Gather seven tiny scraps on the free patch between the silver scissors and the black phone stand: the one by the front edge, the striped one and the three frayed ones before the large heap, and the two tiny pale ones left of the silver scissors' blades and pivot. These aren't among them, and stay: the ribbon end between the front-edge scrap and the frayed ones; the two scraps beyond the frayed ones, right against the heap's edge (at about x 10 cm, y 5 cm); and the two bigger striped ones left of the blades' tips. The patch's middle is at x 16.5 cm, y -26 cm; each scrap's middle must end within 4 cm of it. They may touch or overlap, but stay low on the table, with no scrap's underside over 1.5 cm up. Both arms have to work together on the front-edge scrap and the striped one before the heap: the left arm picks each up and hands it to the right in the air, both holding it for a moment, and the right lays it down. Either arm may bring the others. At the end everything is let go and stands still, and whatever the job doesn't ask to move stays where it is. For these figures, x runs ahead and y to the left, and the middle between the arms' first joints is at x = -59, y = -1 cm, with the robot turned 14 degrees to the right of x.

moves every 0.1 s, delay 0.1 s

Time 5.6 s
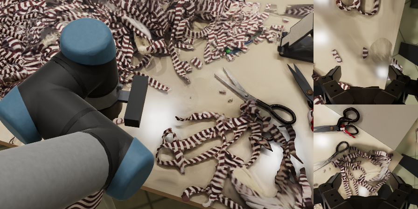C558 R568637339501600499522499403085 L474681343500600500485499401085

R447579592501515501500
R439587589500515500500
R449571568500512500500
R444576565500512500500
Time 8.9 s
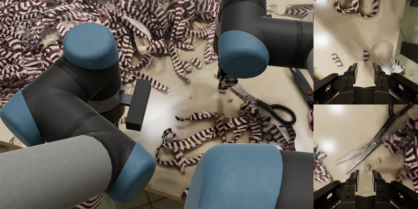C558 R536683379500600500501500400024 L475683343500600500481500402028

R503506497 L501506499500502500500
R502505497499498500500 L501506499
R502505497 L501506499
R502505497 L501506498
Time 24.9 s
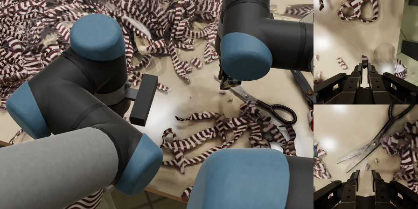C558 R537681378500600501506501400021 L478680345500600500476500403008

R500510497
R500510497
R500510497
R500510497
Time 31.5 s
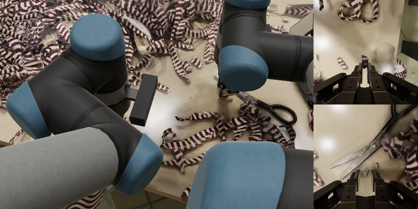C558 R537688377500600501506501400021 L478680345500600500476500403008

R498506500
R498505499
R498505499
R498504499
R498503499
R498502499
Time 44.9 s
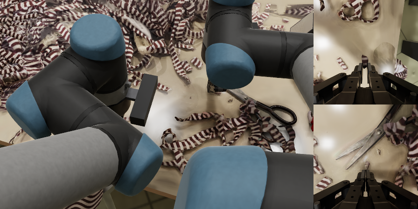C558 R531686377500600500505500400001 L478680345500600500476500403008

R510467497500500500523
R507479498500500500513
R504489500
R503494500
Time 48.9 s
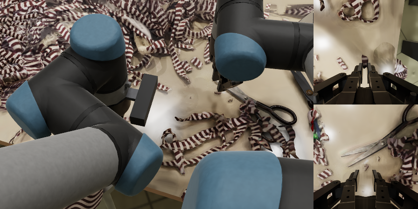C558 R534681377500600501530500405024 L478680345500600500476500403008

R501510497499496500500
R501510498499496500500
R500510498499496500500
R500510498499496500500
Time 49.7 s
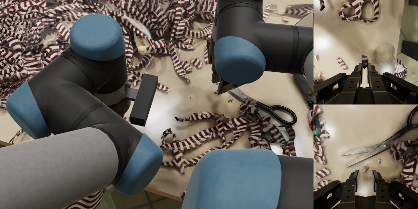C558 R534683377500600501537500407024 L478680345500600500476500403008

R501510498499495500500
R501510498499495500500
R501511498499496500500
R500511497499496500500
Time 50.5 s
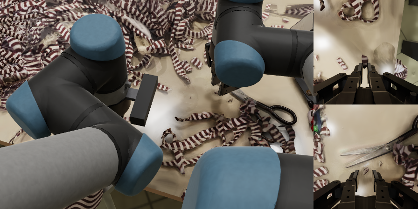C558 R534685377500600501544500410024 L478680345500600500476500403008

R500510497499497500500
R500510497
R500510497
R500510498
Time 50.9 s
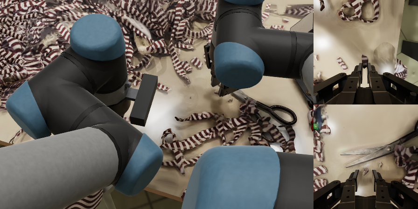C558 R535686377500600501547500412024 L478680345500600500476500403008

R500510498
R500510498
R500509498
R500509497
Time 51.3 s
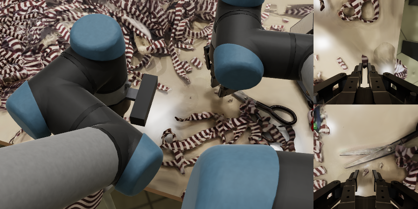C558 R535687377500600501547500412024 L478680345500600500476500403008

R500509497
R500509497
R500508497
R500508497
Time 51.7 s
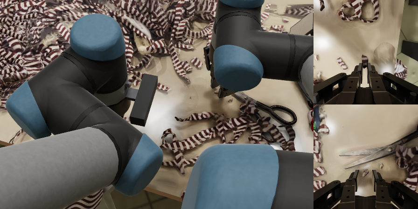C558 R535688377500600501547500412024 L478680345500600500476500403008

R500508497
R500507498
R500505498
R500503499
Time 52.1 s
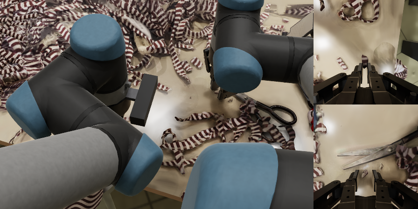C558 R535689377500600500547500412024 L478680345500600500476500403008

R500502500
hold
R500500500
hold
R500499500
R499498499
R499497499
R499496499
R499495499
R499495499
R499494500
R499493500
R499493501
R500493501
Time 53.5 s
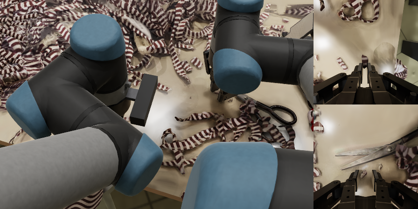C558 R535690376500600499547499412024 L478680345500600500476500403008

R500493501
R500493502
R500493502
R500493502
R500494502
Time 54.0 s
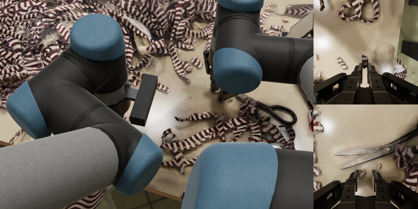C558 R535689376500600499547499412024 L478680345500600500476500403008

R500496501
R500498501
hold
hold
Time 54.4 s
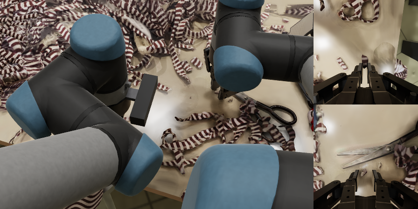C558 R535688376500600500547500412024 L478680345500600500476500403008

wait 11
R499502500
R499503500
R499502500
R499503500
R499503500
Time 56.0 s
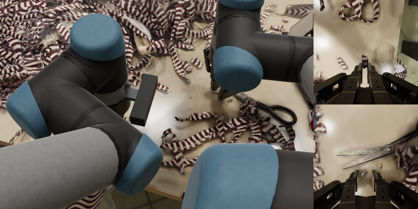C558 R535688376500600500547500412024 L478680345500600500476500403008

R499502500
R499502500
R499502500
R499502500
R499502499
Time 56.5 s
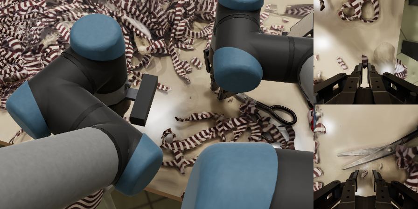C558 R535689377500600500547500412024 L478680345500600500476500403008

hold
hold
hold
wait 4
R500499501500500501479
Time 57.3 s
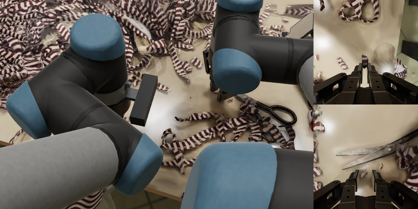C558 R534690376500600500547500412024 L478680345500600500476500403008

R500499501500500501479
R500499501500500501479
hold
R501499501500500500489
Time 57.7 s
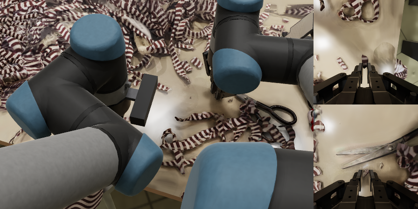C558 R534690376500600500547500412012 L478680345500600500476500403008

R501499501500500500492
R501499501500500500492
R501499501500500500492
R501500500
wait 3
R500495500
R500489500
R505476503
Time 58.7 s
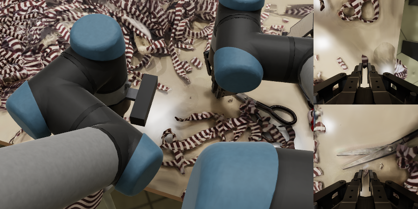C558 R534689376499600499547500412010 L478680345500600500476500403008

R510463507
R510466507
R508473506
R505482504
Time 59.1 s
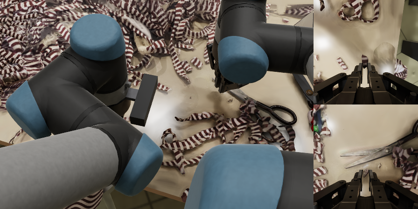C558 R536684377499600499547499412010 L478680345500600500476500403008

R502489502
R501493501
R500497500
hold
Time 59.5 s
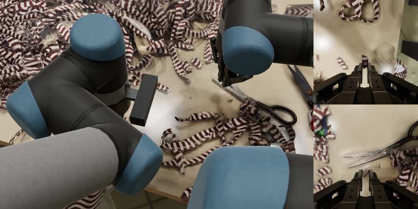C558 R537680378499600499547500412010 L478680345500600500476500403008

R499502500
R499503499
R499503499
R499503499
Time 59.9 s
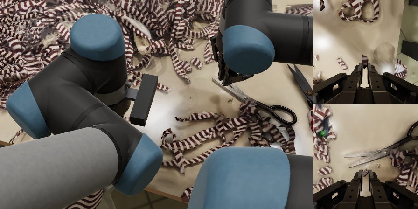C558 R537679378499600500547500412010 L478680345500600500476500403008

R499503499
R499503499
R499502499
R499502499
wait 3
R501501502500502500490
R506501507500506500490
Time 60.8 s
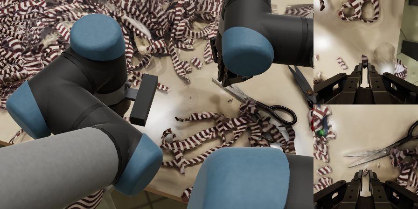C558 R537680378499600500547500412010 L478680345500600500476500403008

R512501515500514500490
R520501524500522499490
R528500532500531499490
R534501538500538499490
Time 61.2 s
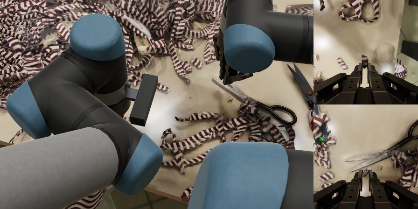C558 R538681381499600499538500408010 L478680345500600500476500403008

R540501542500543500490
R543502543500546500490
R544503542501547500490
R543503538501546500490
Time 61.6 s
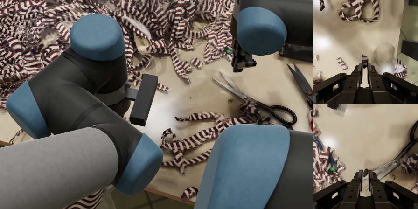C558 R547681390500600499505499400010 L478680345500600500476500403008

R540503534501542500490
R535502527500535500490
R527501520500526500490
R518500513500517500490
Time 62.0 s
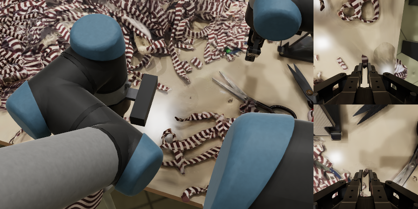C558 R555682399500600500471500404010 L478680345500600500476500403008

R512500508500510500490
R507499505500505500490
R505499503
R504498502
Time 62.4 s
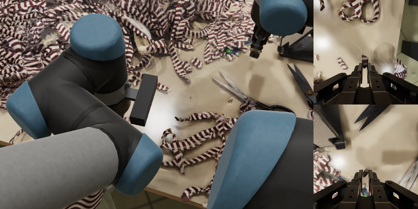C558 R558683401500600500461499408010 L478680345500600500476500403008

R503498501
R503498501
R502499501
hold
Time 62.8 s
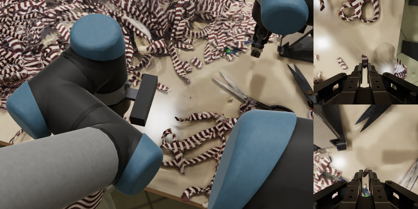C558 R559683402500600500460500408010 L478680345500600500476500403008

hold
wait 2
R499503499 L502498504499498497492
R499505500 L505496508498496493492
R499507500 L508494511497494489492
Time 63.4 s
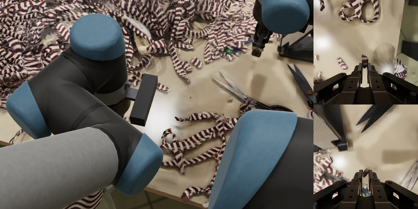C558 R559682402500600500460500408010 L478680345501600500476500403008

R499510499 L510492514497492487492
R499511499 L511491515497491486492
R499512499 L511491516497491485492
R499512499 L511491517497491485492
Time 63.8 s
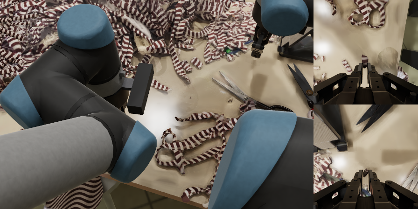C558 R559684402500600500460500408010 L480678347511599498482500402008

R499512499 L511491517498491484492
R499511499 L511491517498491484492
R499510499 L511490517498491484492
R499509499 L511490517498491484492
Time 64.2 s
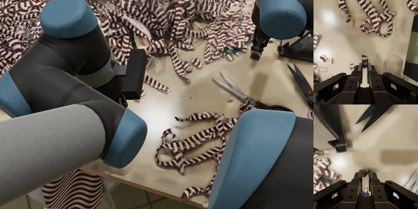C558 R559686402500600500460500408010 L482676351524597497489500401008

R499509499 L511490517498491484492
R499508499 L511490517499491484492
R499507498 L511490517499491484492
R499505498500500500514 L511490517500491484492
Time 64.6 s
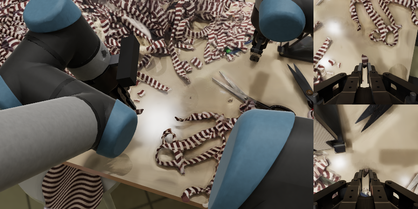C558 R559688402500600500460500408010 L485674355536593499496500400008

R499504498500500500509 L511490517500491485492
R499503499500500500509 L511490517500491485492
R499502499500500500509 L510491517500491485492
R499501499500500500505 L510491517500491484492
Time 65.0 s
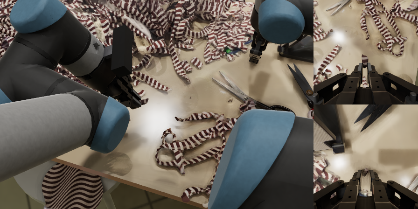C558 R559689402500600500460500408018 L488671359548588502503500400008

L510491517500491484492
R499495500 L510491517501491484492
R500489500 L509492515501492485492
R500487500 L507494512501493488492
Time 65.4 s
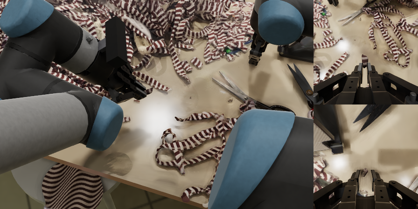C558 R559689401500600500460500408019 L490669363559581507511500401008

R500483501500500500508 L505496509501495491492
R500481501501500500508 L503497506500496494492
R500479502501500500508 L502498504500497496492
R500479502501500500508 L501499503500498497492
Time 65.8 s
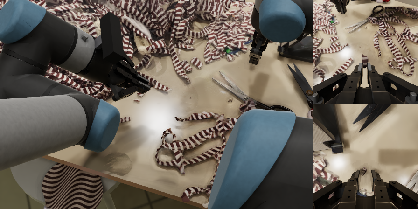C558 R559687401500600499460499408022 L492667366565575511515501401008

R500479502 L501500503500498497492
R500480502 L500500502
R500481502 L500501502
R501482503 L500501502500499498492
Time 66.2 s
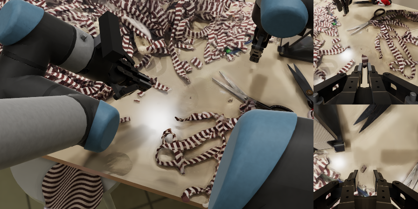C558 R559684401500600499460499408027 L493666367567574512517501401008

R501483503
R501484503 L500501502
R500485502 L500501502500499498492
R500486502
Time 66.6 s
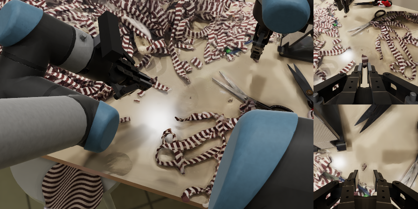C558 R559682401500600499460499408027 L493666367568573512517501402008

R500486502
R500487502 L499500501
R500487502
R501488502 L500500501499499499492
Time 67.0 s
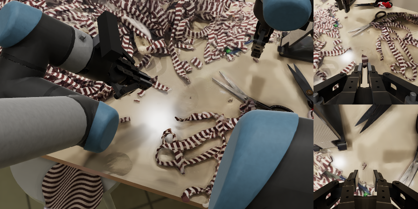C558 R559680401500600499460499408027 L493666367568572513518501402008

R501488502
R501488502
R500488502
R500488502
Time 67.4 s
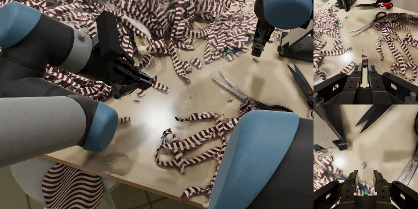C558 R559679401500600499460499408027 L493667367569571513519500402008

R500488502 L501499501501499499492
R500488502
R501488502
R501489502
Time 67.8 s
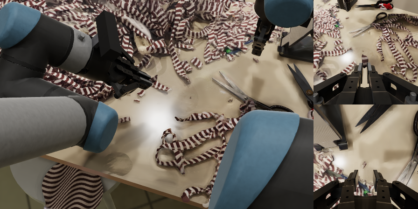C558 R559678401500600499460499408027 L493666368569571514519500402008

R501490502
R500491502
R500492502
R500492502
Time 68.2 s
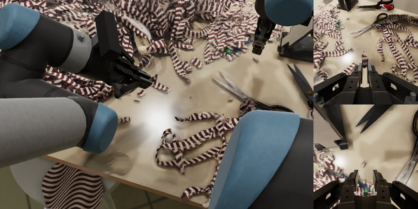C558 R559677401500600499460499408027 L493666368569570514520500402008

R500494502
R500496501
hold
hold
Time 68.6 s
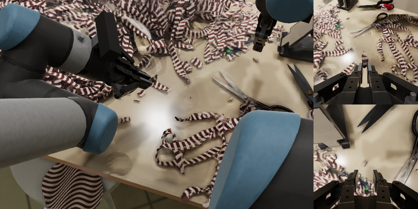C558 R559675402500600500460500408027 L493666368569571514520500402008

hold
R500502500
R500502500
R500502500
R500502500
R500502500
R500502500
R500502500
R500502500
R500502500
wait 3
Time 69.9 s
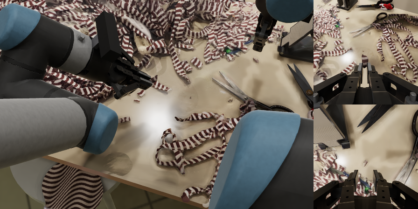C558 R559675402500600500460500408027 L493666368569571514520500402008

R492499497500498502500
R468496488499491509500
R436490473499481518500
R400481456500470528500
R372471439502462537500
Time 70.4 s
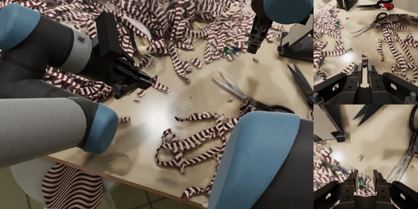C558 R553675399493600499466497406027 L493666368569571514520500402008

R393474448502469531500
R385467439504468534500
R388463436506470534500
R412469448505477527500
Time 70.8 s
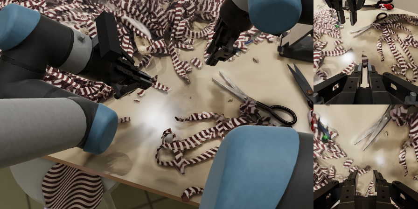C558 R526669386467594494495492400027 L493666368569571514520500402008

R418468449506479526500
R437473459506484521500
R456480470504489515500
R472486480503493509500
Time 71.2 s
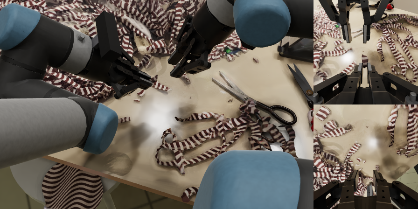C558 R506662373448585490514497401027 L493666368569571514520500402008

R484491488502496505500
R492494493501498502500
R495496496
R497497497
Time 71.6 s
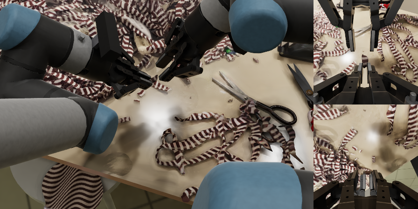C558 R501660370444582489519500402027 L493666368569571514520500402008

R498498497
R499498498
hold
hold
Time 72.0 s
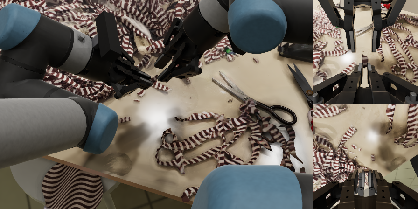C558 R501660369444582489519500402027 L493666368569571514520500402008

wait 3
R499502500
R498503500
R497504499
R496505499
R496505499
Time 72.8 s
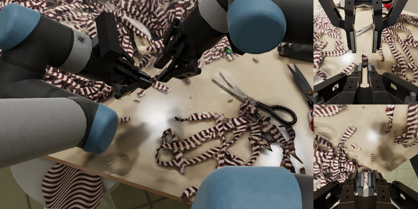C558 R500660369444582489519500402027 L493666368569571514520500402008

R496505499
R496504499
R496504499
R496504499
